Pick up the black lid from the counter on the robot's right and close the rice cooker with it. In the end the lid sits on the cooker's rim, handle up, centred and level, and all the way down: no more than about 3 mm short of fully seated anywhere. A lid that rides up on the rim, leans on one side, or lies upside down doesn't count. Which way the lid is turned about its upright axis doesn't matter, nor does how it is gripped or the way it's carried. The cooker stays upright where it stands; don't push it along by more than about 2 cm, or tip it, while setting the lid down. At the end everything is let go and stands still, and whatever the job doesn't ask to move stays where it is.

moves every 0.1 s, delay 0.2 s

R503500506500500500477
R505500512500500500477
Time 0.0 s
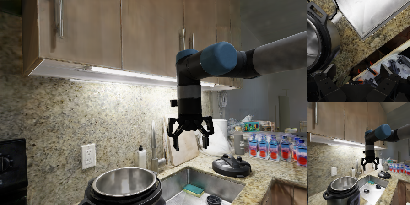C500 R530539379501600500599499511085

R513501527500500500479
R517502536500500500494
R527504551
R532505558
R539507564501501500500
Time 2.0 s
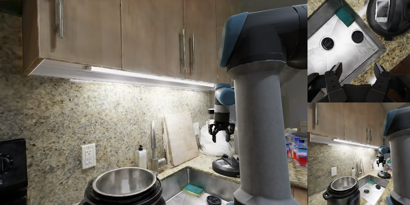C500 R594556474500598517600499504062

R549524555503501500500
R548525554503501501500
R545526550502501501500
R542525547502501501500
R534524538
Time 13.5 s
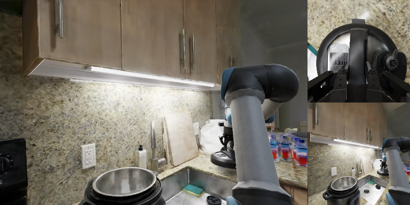C500 R620573514500597523600500500027

R466441462502497500490
R460451456502496500490
R458456454502496500490
R455463451501497499490
R455466450501497500490
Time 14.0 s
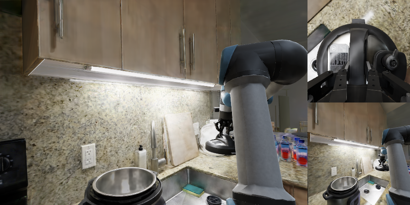C500 R605551496499597523600500504027

R453471448501496500490
R452474448501495500490
R450477448501495499490
R450479448501496499490
R450482448501496500490
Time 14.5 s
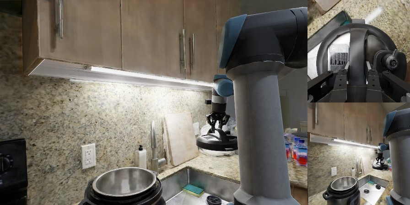C500 R584540473497597523599500510027

R449483448501496500490
R449486449501496500490
R448487449502496500490
R448490449502496500490
R447490449501497500490
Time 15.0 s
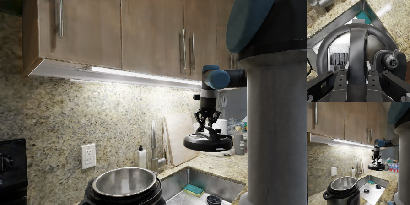C500 R561534450496597523599500516027

R446492450501497500490
R445492450
R445494451501498500490
R444494452
R444496453
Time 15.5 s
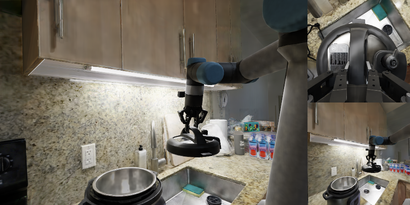C500 R537531427495597523598500520027

R443497453501499500490
R443498454
R442499455
R441499457
R440500459
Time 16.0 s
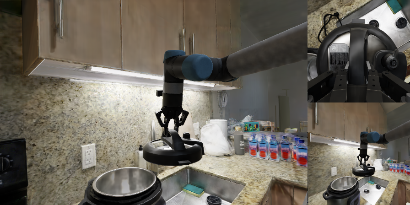C500 R512531406495597523598499522027

R443500464
R447502467
R454502474
R458503477
R466503484
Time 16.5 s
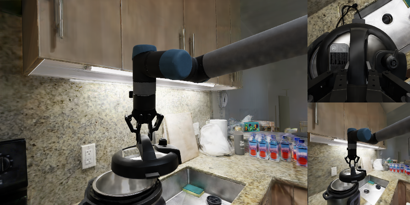C500 R487533389496597523598499522027

R472503487
R481502492
R485502495
R492500498
R495498501
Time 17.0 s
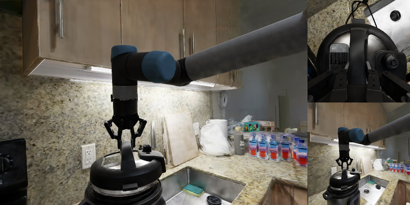C500 R476536383496597523598499522027

R498496501
R498496501
R499496501
R499496502
R499497501
R500497501
hold
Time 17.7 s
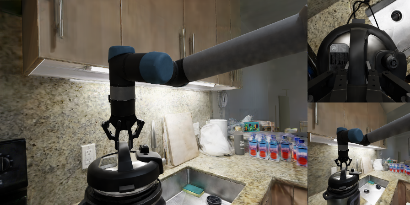C500 R475536383495597523598499522027

hold
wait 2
R500504500
R500507500
R500511500
R500512500
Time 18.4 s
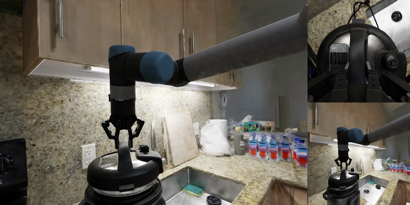C500 R475537383495597524598500522027

R500514500
R500514500
R500514500
R500514499
R501514499
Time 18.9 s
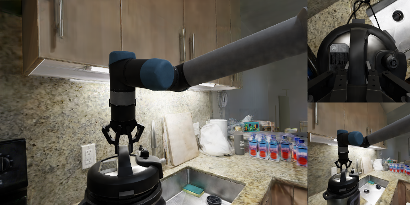C500 R475541383495597524598500522027

R501515499
R501512500
R500510500
R500507500
R500506499
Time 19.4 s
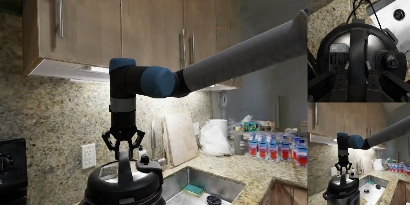C500 R475545383495597524598500522027

R500504499
R501504499
R501504500
R501503500
R500502500
R500502499
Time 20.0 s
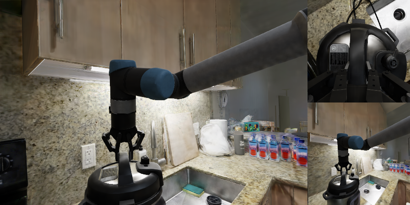C500 R475546383495597524598500522027

R500502499500500500536
R500502499500500500536
R500502499499500500536
R500501499499500500527
R501496499500500500515
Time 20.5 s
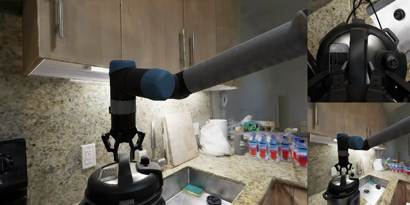C500 R475546383495597524598500522048

R501491498
R501480495
R501471492
R503462485
R505460479
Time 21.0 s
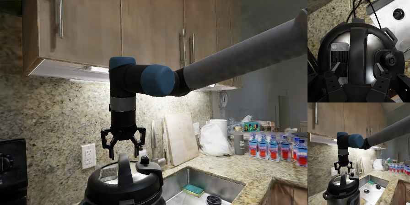C500 R476541381495597524598500522063

R505464475
R505471476
R504481482
R503486487
R501492494
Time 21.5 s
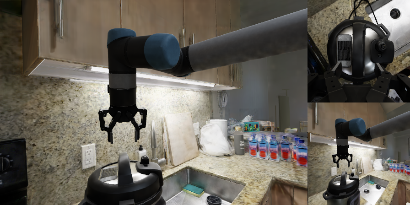C500 R478527372495597524598500522063

R501495497
R501498500
R501498500
hold
hold
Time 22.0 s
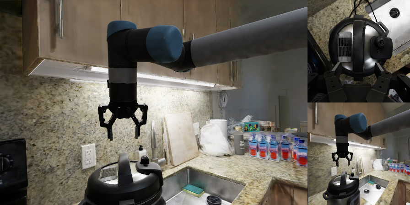C500 R478526370495597524598500522063

hold
hold
hold
hold
hold
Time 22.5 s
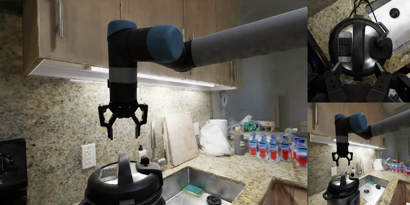C500 R478526370495597524598500522063

hold
hold
hold
hold
hold
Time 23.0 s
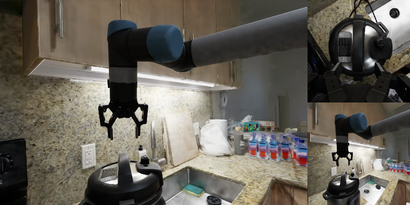C500 R478526370495597524598500522063

done
